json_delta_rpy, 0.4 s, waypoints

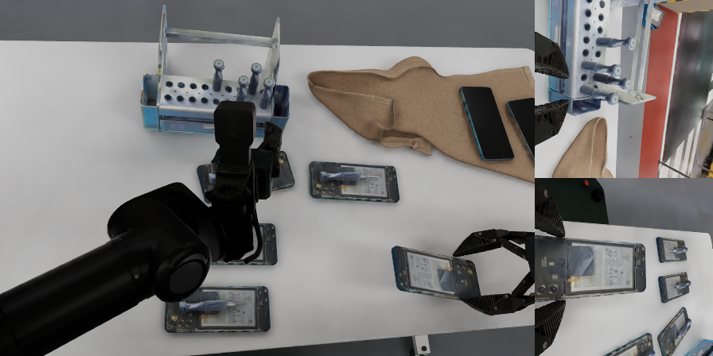R 322 -250 64, 0 78 -62, 99 -9 -11, 74. L 559 84 141, 81 -25 -53, -15 -96 22, 26. Camera 152 207 889, 38 -16 -91, -6 -99 15

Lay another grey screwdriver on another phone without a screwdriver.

{"right": {"position": {"x": -9.5, "y": -14.6, "z": -18.8}, "rotation": {"roll": -8.2, "pitch": -2.6, "yaw": 1.9}, "grip": 0.59}, "left": {"position": {"x": 8.9, "y": 11.4, "z": -11.0}, "rotation": {"roll": 6.7, "pitch": 1.2, "yaw": 6.1}, "grip": 0.27}}
